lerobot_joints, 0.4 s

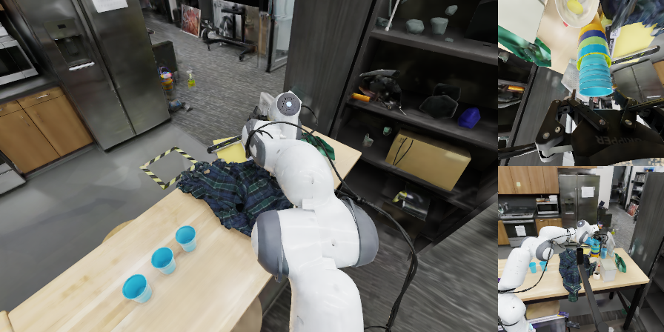R joints -49 34 -4 -80 6 160 -5, 544 -693 306, 44 -56 -70, 78 62 0, 88. Camera 142 37 904, 40 -56 -73, -80 -59 1
{"j1.pos": -48.5, "j2.pos": 33.6, "j3.pos": -4.2, "j4.pos": -79.6, "j5.pos": 6.0, "j6.pos": 159.7, "j7.pos": -4.8, "grip.pos": 99}

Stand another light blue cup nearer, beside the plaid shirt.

{"j1.pos": -48.6, "j2.pos": 33.6, "j3.pos": -4.1, "j4.pos": -79.6, "j5.pos": 6.0, "j6.pos": 159.4, "j7.pos": -4.8, "grip.pos": 97}
